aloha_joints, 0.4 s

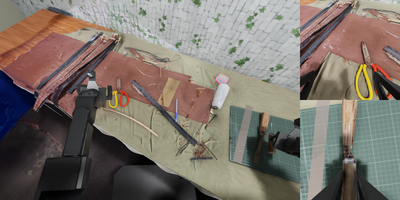R joints 5 72 50 -92 -103 -28 2, 347 -515 74, 40 -17 -90, -44 -90 -3, 23. L joints 5 -8 1 86 0 0 -35, 598 270 135, 82 9 -56, 2 -99 -13, 99. Torso joints 0. Base. Camera 216 25 665, 50 0 -86, -2 -100 0
[0.081, -0.132, 0.012, 1.494, -0.004, 0.000, -0.606, 0.99, 0.084, 1.265, 0.869, -1.610, -1.800, -0.493, 0.029, 0.23, 0.000, 0.000, 0.000, 0.000]

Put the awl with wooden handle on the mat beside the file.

[0.081, -0.132, 0.012, 1.494, -0.004, 0.000, -0.606, 0.99, 0.109, 1.274, 0.862, -1.484, -1.827, -0.384, 0.026, 0.00, 0.000, 0.000, 0.000, 0.000]
